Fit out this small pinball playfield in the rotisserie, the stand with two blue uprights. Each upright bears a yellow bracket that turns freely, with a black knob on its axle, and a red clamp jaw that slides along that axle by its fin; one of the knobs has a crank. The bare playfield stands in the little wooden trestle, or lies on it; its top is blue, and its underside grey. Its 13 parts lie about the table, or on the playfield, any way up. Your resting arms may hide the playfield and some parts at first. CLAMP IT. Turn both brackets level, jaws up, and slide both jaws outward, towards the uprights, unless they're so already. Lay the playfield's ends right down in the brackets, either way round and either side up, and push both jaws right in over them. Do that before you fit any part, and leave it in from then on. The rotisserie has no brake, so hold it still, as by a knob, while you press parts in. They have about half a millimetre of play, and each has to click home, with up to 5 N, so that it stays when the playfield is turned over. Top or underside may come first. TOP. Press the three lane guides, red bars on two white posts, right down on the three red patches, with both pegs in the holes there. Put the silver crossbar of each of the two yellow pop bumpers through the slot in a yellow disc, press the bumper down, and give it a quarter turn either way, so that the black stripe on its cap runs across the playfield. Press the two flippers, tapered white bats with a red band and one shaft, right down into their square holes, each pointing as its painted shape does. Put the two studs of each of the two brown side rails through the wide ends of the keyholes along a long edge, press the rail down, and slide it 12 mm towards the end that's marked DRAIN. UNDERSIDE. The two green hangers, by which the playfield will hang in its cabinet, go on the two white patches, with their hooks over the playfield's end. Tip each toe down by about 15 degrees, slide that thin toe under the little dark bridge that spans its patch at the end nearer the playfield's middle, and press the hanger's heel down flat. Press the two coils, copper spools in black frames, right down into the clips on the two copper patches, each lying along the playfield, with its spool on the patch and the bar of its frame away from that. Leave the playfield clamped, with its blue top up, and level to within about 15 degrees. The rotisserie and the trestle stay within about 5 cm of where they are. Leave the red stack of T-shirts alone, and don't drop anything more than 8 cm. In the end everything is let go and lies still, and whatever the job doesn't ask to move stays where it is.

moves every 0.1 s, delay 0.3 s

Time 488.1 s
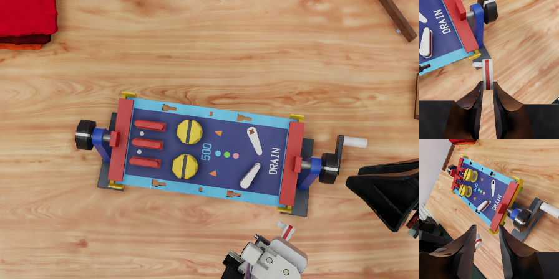C576 R544634273429527565565562545029 L525655254557535574581488443012

R488497494503499515500 L515461528511502488490
R491494496503499510500 L513464523511502490490
R495492498503499506500 L511467518510503491490
R496496498502499504500 L510467518510502492490
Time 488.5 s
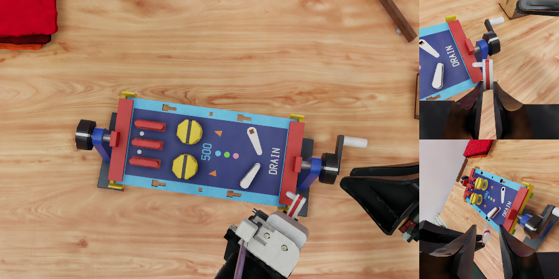C576 R541634272427516567556570545029 L527648263558524577581487443012

R497500498502499502500 L508469518509502492490
R498501497 L508472515509502493490
R498503498 L507475512508502494490
R499504498 L507476510507502494490
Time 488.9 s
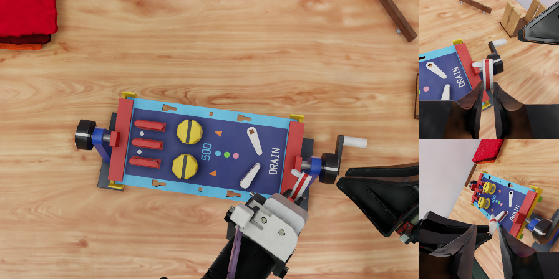C576 R540631272427510567553571547029 L527643269559515579581487443012

R499503499 L507478509506502495490
R499502499 L506478509506502495490
L506478510506502495490
L507480507505502495490
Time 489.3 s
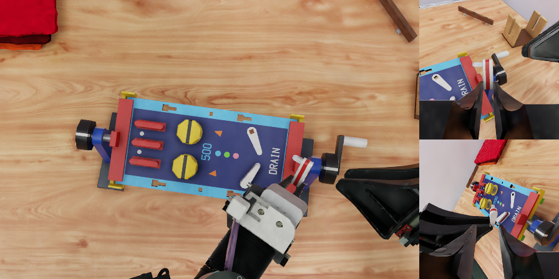C576 R540631271426509567552571548029 L528640271559511580581488443012

L507482505504503496490
L507484503504503496490
L507484502503503496490
L506485502503502497490
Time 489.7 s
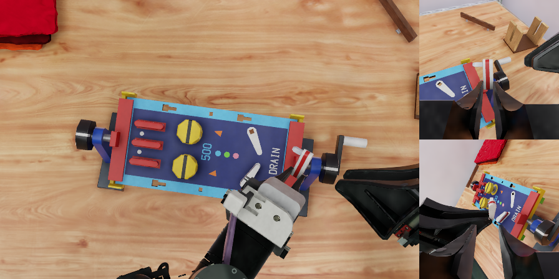C576 R540631271426509567552571548029 L527639273558509581581488443012

L506486502503502497490
L505487502503502497490
L504491501502502498490
L502496500
